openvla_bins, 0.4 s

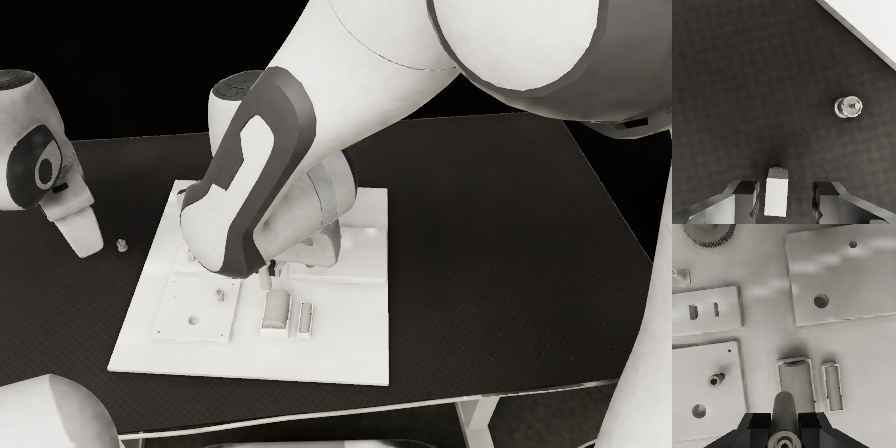R -96 57 791, -2 69 72, 98 14 -11, 16. L -414 14 934, -1 68 73, 62 58 -53, 30. Camera 726, 0 -69 -73

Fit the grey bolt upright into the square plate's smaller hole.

92 133 119 130 127 128 0 128 128 128 128 127 127 103
